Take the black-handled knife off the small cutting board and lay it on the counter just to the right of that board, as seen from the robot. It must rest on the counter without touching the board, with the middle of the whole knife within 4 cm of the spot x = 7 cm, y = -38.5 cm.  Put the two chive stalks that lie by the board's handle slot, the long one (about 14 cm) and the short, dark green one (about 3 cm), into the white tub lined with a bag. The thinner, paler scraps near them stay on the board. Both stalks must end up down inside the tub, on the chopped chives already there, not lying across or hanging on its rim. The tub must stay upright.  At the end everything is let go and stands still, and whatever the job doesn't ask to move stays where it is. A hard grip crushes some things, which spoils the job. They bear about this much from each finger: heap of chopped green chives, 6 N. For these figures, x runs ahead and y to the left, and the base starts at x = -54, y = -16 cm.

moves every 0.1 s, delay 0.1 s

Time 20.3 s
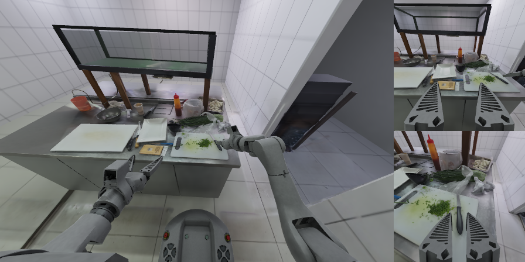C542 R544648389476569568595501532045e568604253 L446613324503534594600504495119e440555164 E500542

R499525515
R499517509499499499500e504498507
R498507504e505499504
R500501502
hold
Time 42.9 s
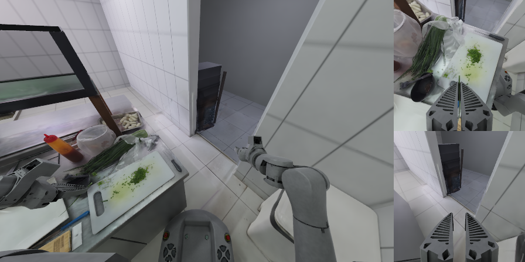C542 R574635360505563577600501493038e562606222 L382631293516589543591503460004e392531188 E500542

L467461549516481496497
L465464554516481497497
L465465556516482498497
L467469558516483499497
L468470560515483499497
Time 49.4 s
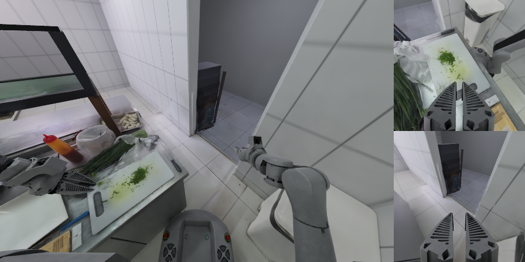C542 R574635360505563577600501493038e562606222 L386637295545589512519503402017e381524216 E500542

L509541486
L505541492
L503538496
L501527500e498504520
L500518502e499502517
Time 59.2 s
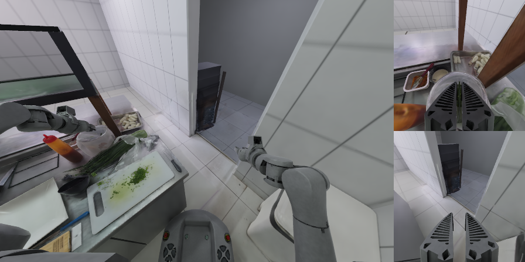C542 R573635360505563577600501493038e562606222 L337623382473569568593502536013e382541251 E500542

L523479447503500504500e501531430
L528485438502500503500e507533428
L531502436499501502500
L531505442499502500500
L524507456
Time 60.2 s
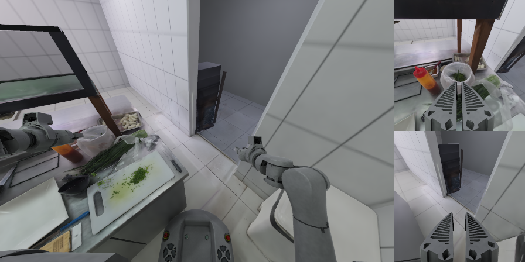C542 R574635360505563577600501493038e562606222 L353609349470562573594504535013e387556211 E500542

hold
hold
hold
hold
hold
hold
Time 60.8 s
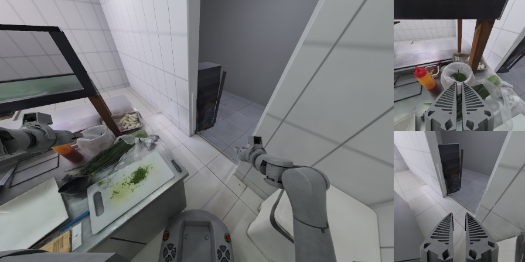C542 R574635360505563577600501493038e562606222 L353609349470562573594504535013e387555211 E500542

hold
hold
hold
hold
hold
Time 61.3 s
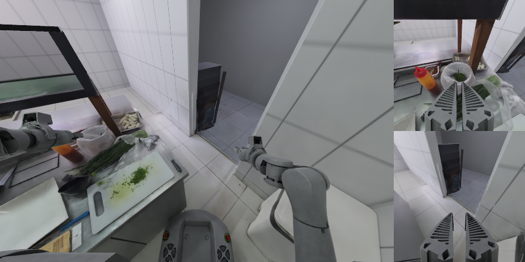C542 R574635360505563577600501493038e562606222 L353609349470562573594504535013e387555211 E500542

hold
hold
hold
hold
hold
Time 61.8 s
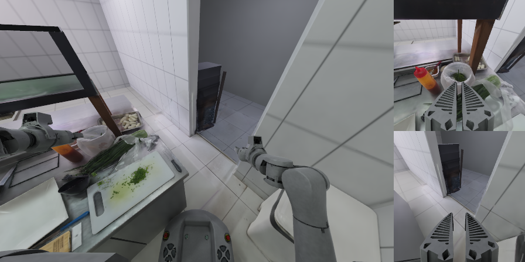C542 R574635360505563577600501493038e562606222 L353609349470562573594504535013e387555211 E500542

done
